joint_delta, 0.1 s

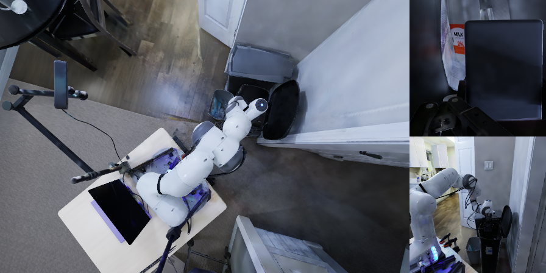R joints 4 63 0 -90 8 157 -35, 39 -669 -107, 3 -5 -100, 84 54 0, 76. Camera 60 -292 1089, 4 -2 -100, -64 -77 -1

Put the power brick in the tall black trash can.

R484583515592500508480460
